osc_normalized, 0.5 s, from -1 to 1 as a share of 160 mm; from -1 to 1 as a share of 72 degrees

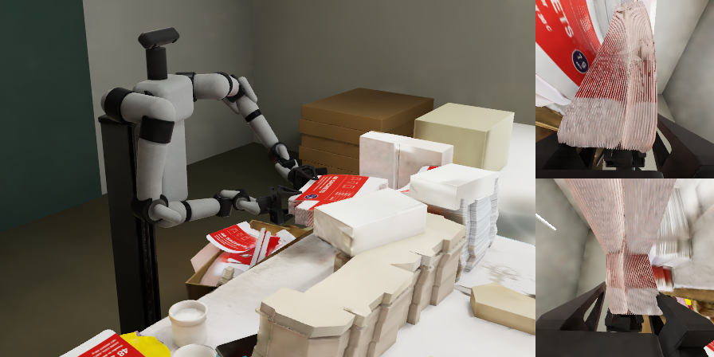R 385 158 135, 86 50 5, 3 5 -100, 60. L 404 283 141, 77 -63 0, -4 -5 100, 61. Camera 928 -1587 881, -33 88 -34, 94 35 0

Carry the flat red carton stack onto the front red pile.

[0.116, 0.361, -0.006, 0.003, -0.002, 0.000, 0.54, 0.120, 0.351, 0.000, -0.003, 0.000, 0.004, 0.54]
